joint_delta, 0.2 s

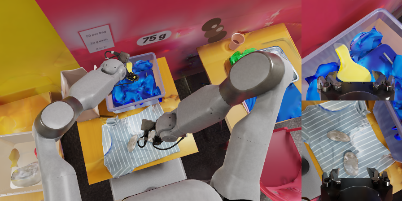R joints -123 -64 59 129 110 -26 21, 302 -98 203, 12 11 -99, 91 -40 6, 69. L joints -25 -87 95 -52 -116 37 -6, 656 -58 142, 29 -24 -92, -63 -78 0, 85. Camera 141 -29 1256, 29 -8 -95, -27 -96 0

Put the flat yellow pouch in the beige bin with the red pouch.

R500500500500500500500501 L502499502502501501500499
